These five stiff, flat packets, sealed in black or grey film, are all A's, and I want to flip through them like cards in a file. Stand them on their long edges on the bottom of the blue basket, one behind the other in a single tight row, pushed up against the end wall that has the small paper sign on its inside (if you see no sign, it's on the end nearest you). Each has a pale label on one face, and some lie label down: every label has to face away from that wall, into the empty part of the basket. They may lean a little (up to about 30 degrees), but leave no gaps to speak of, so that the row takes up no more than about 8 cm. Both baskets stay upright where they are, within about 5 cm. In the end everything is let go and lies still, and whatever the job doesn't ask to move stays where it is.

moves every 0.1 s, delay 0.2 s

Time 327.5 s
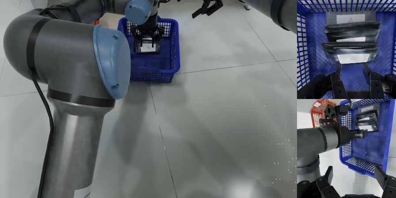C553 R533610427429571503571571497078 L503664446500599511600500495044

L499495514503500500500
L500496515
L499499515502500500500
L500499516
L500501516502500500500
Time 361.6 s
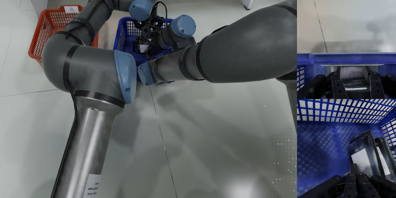C553 R501673443460579547526460588001 L504670474501598522600500495044

R500500503
R500500502
R500500502
R500500502
R501500503
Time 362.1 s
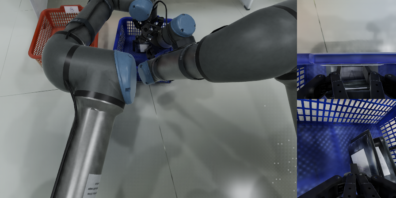C553 R501673445460579547526460588001 L504670474501597522600500495044

R501501502
R501500502
R500500502
R500500503
R500500502
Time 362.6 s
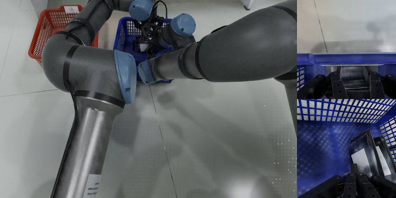C553 R501673446460579547526460588001 L504670474501597522600500495044

hold
hold
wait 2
L500499498
L500497497499500500500
L500495496
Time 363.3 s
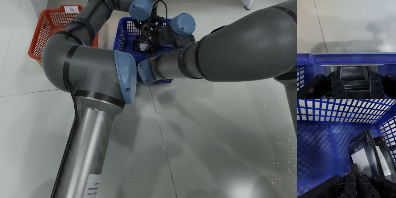C553 R501673446460579547526460588001 L504670474501598522600500495044

L500491496499500500500
L500493495
L501492495499500499500
L501492496498500499500
L501493495
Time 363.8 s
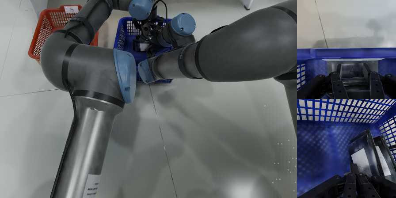C553 R501673446460579547526460588001 L504669472501598520600501495044

L500492496499500500500
L500496494498500500500
L501492495
L501493495499500500500
L501496496
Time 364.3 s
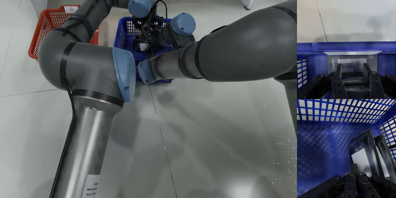C553 R501673446460579547526460588001 L503667470501598517600500495044

L501494497499500500500
L501495496
L501494497
L501496497499500500500
L501495497
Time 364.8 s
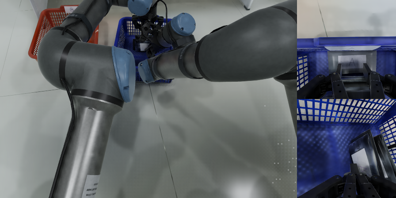C553 R501673446460579547526460588001 L503667468501599515600500495044

L501495497
L501498496499500500500
L502495497
L502495497
L502497497499500500500
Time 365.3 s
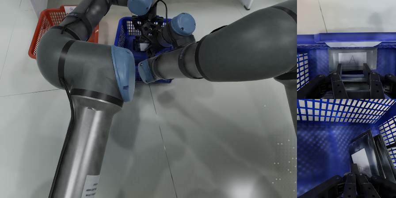C553 R501673446460579547526460588001 L503666466500599514600500495044

L502495498
L502496498
L501500497499500499500
L501498497
L501495497
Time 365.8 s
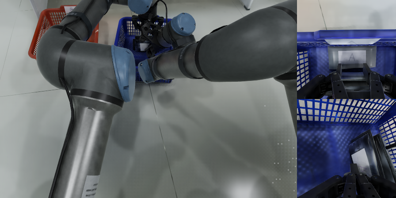C553 R501673446460579547526460588001 L503666465500599512600501495044

L500495498499500500500
L501495498
L501496500
hold
L501498500
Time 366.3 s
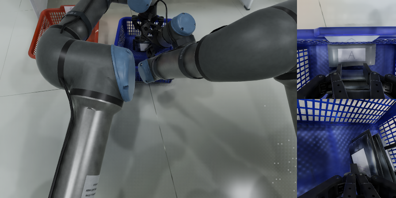C553 R501673446460579547526460588001 L503665464501599511600500495044

hold
hold
L501498500
L501498500
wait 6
R500498498
R500496496
R502493494
R503492493
R505490493
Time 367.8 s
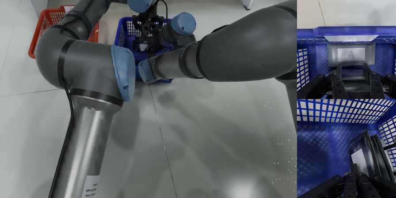C553 R502672446460579547526460588001 L503665464501599511600500495044

R506490493
R507489493
R506489492
R506489492
R506489492
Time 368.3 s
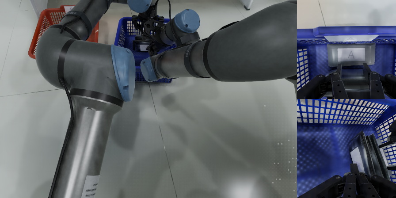C553 R504667443460579547526460588001 L503665464501599511600500495044

R507489492 L500497501
R507489492 L500495502
R507489492 L500492501
R506489492 L499495498
R506489492 L499493495
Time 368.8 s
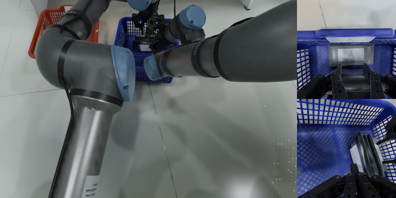C553 R506662440460579548526460588001 L504663465501599511600500495044

R506489492 L499488493499500500500
R507489492500500500540 L499489490497500500500
R507489492500500500540 L499492487495500500500
R505492494500500500540 L499496489496500501500
R503494496500500500530 L499497492497500501500
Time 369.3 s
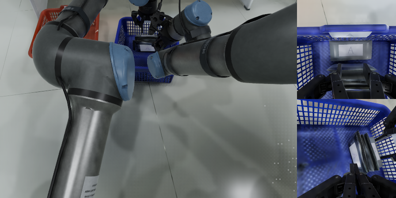C553 R510656436460579548526460588008 L503659462501600509600500495044

R502497497499500500518 L499499495
R503497497499500500506 L499499495498500500500
R502498497 L499501495
R502497497 L500500496498500500500
R501499497 L499500497
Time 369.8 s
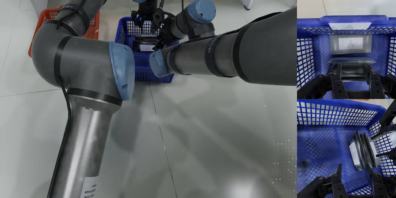C553 R511653435460579547526460588044 L503657458500600505600500495044

R501499498 L499500498
R501499498 L499504496498500500500
R501499498 L499501497
R502499498 L499500497
R502499498 L499503497
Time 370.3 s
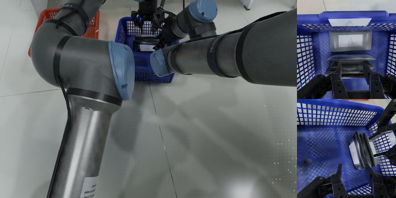C553 R512652434460579547526460588044 L503656457500600503600500495044

R502499498 L499501498499500500500
R501499498 L499500498
R501499498 L499501498498500500500
R501499497 L499503497
R501499497 L499502497
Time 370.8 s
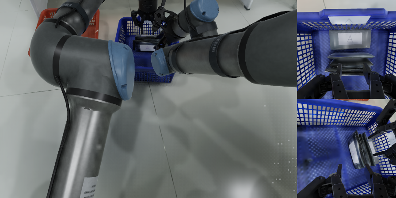C553 R512651434460579547526460588044 L503656456500600502600500495044

R501499498 L499504497498500500500
L499501498
hold
L498505500
L499502501
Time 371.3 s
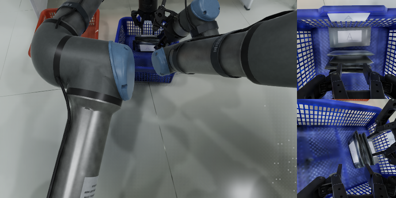C553 R513650433460579547526460588044 L503655455501600500600499495044

L499502501
L499503500
L499503500
hold
hold
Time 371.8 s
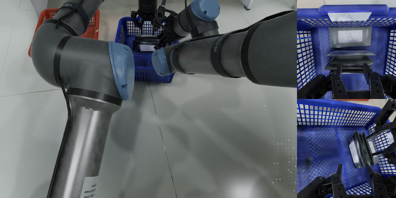C553 R513650433460579547526460588044 L503656455500600499600500495044

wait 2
R501500500499501501500
R502498501496503503500
R504495503491507506500
R505490505486511510500
R508486505482515513500
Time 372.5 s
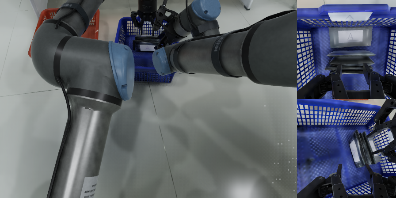C553 R513650433460580545529464589044 L503656455500600499600500495044

R510482505479519515500
R513478504475521516500
R515472503472523517500
R517466502470525518500
R518463500469526518500
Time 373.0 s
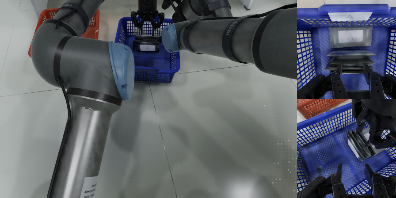C553 R518643434453583530556502583044 L503656455500600499600500495044

R518459499469527517500
R519457498469526516500
R519456497470524514500
R518456497473522513500
R516460496476519511500
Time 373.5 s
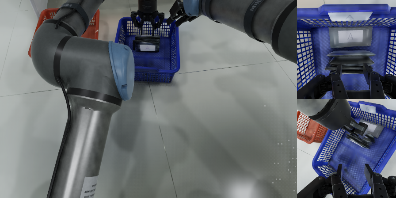C553 R526626434440579512575552541044 L503656455500600499600500495044

R514465497479517510500
R511472498484512507500
R506482499491508504500
R502492500496503502500
hold
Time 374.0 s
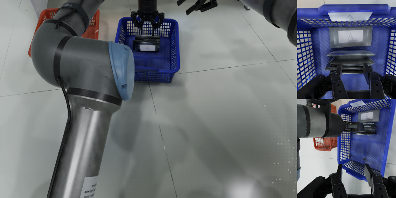C553 R533611432430571503571570499044 L503656455500600499600500495044

hold
hold
hold
L500500500500482501534
L500500500500464501534
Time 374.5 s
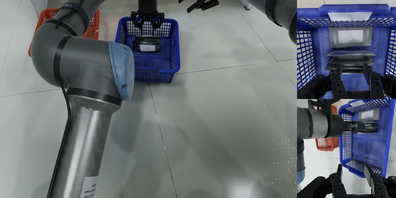C553 R533609432429571503570571497044 L503656455500600499600500495044

L500500500500445501532
L501499499501440500519
L501499499501436500507
L501497500501436500500
L501495501500441500500
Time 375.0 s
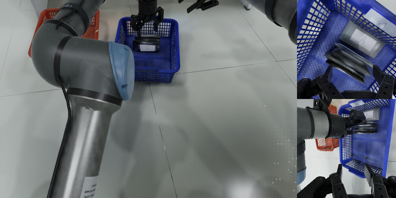C553 R533610432429571503570571497044 L503657455500600499581501558078

L501495500500445500500
L501497500500461500500
L500499500500473500500
L501503500501490500500
L501508500501495500500
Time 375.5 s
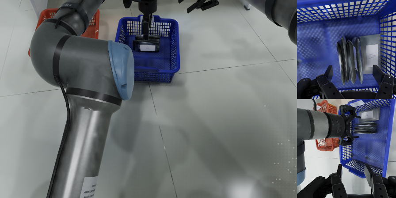C553 R533610432429571503570571497044 L503657455500600499512501599078

L501507500
L501504500
L501506500
L501508499
L501506500
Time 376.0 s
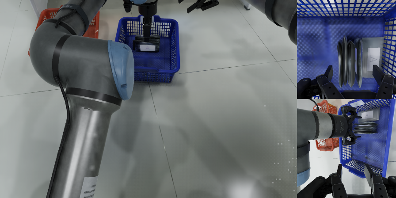C553 R533610432429571503570571497044 L503661455500600500505500600078

L500507499
L501505500
L500505500
L501503500
L501505500
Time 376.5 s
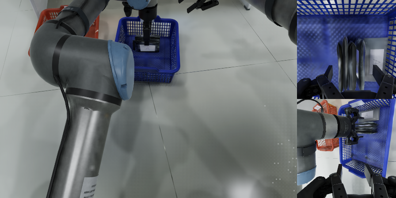C553 R533610432429571503570571497044 L503665455500600500505500600078

L500506500
L501504500
L500503499
L500504500
L500504500
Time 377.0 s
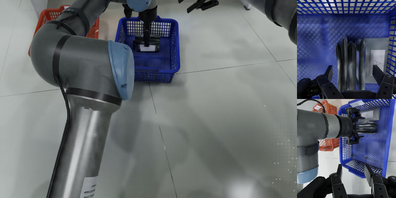C553 R533610432429571503570571497044 L503666455500600500505500600078

L501503501
L501502500
L500503500
L500502499
L501501500
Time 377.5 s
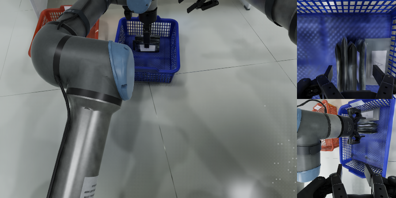C553 R533610432429571503570571497044 L503668455500600500505500600078

L501502500
L501501501
L501502500
hold
L500500499500500500460
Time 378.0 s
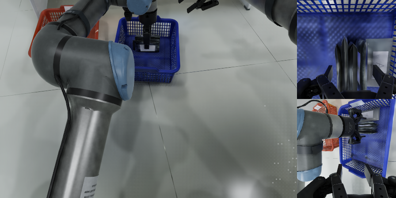C553 R533610432429571503570571497044 L503670455500600500505500600078

L501498500500500500460
L501498500500501500460
L501497501500500500460
L500501500500500500460
L500501500500500500460
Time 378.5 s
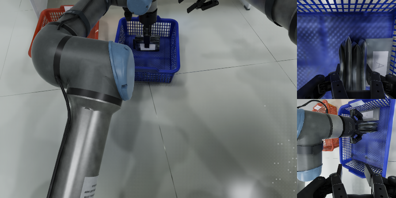C553 R533610432429571503570571497044 L503670455500600500505500600046

L500501500500501500460
hold
L500498499
L500496500
L500496500
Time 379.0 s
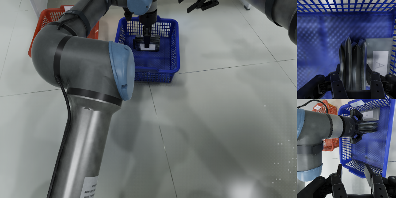C553 R533610432429571503570571497044 L503670455500600500505500600046

L500496501
L500498501
L500498501
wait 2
L500498496
L499498491
L499498486
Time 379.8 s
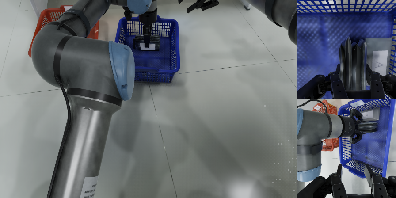C553 R533610432429571503570571497044 L503669455500600500505500600046

L500497485
L500497484
L500497484
L499498484
L499498485
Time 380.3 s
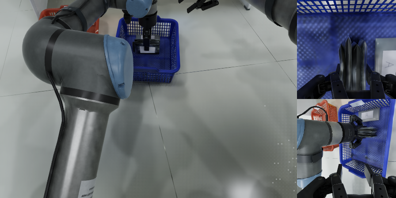C553 R533610432429571503570571497044 L503669449500600500506500600046

L499498485
L500498484
L500498484
L500498484
L499498485
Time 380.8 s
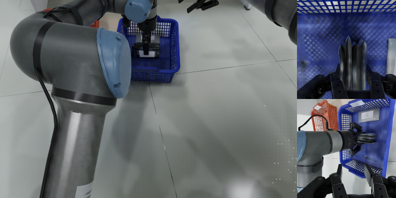C553 R533610432429571503570571497044 L502669441500600500506500600046

L499498484
L499498484
L500498484
L500499484
L500498485
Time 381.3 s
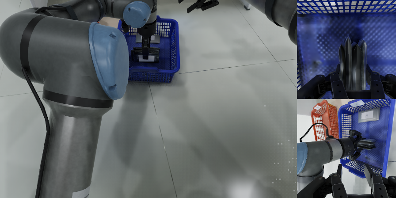C553 R533610432429571503570571497044 L502669434500600500506500600046

L500499488
L500500492
L500502495
L500502496
L500501497
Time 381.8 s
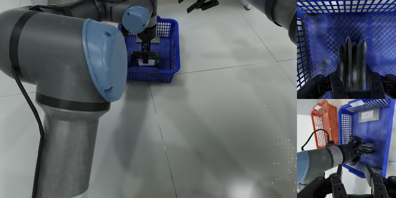C553 R533610432429571503570571497044 L502669429500600500506500600046

hold
L501499499500500500514
L501498500500500500514
L501499500500500500514
L500499500500499500508
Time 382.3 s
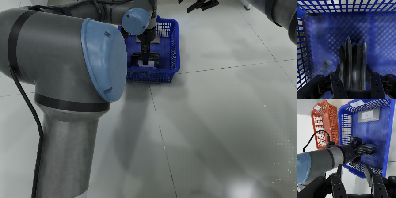C553 R533610432429571503570571497044 L502670428500600500506500600049

L500494500
L500489500
L500485501
L500484501
L500484500
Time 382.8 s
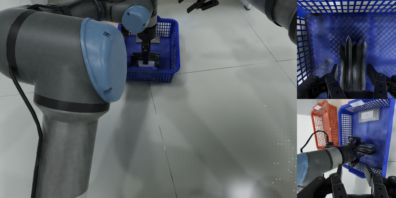C553 R533610432429571503570571497044 L502667428500600499505501600060

L500483500
L500484500
L500483501
L500489501
L500494501
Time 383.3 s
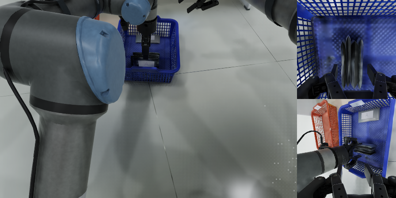C553 R533610432429571503570571497044 L502660428500600499505501600060

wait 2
L500500501500501500500
L500500503501504499500
L500500507502508499500
L501501511503512500500
L501500514504516500500
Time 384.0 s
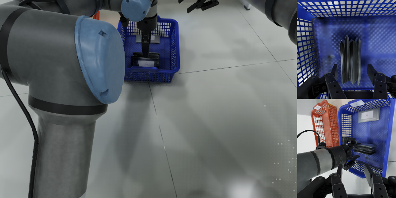C553 R533610432429571503570571497044 L502658429500600500508500600060

L501502517505519501500
L502502520505522501500
L502502523505524502500
L502501524506527502500
L501501524507528503500
